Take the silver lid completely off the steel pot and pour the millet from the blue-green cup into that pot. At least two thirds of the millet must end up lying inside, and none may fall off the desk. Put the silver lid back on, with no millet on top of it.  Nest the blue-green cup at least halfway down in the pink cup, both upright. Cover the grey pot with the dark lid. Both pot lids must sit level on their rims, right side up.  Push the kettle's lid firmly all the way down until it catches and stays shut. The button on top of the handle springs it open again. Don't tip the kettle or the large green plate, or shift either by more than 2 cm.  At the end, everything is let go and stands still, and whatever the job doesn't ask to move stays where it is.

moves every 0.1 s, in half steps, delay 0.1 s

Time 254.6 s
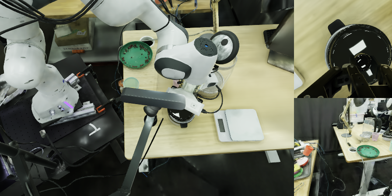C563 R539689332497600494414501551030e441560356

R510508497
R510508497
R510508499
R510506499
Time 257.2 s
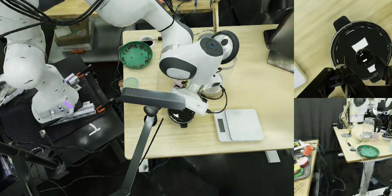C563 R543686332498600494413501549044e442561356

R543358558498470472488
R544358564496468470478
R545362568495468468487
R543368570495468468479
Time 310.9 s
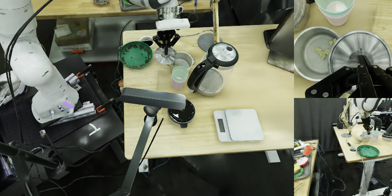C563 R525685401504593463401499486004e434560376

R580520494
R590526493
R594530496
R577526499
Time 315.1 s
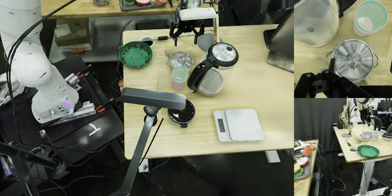C563 R546670400503593463401498486089e441565377

hold
hold
hold
hold
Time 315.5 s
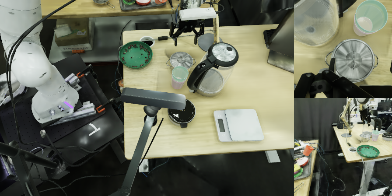C563 R546670400503593463401498486089e441565377

hold
hold
hold
hold
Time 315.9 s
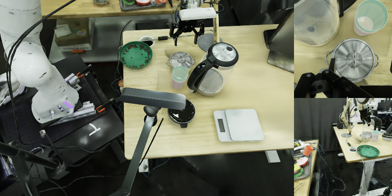C563 R546670400504593463401498486089e441565378

hold
hold
hold
hold
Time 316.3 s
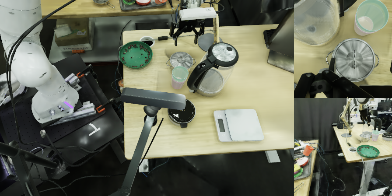C563 R546670400504593463401498486089e441565378

done
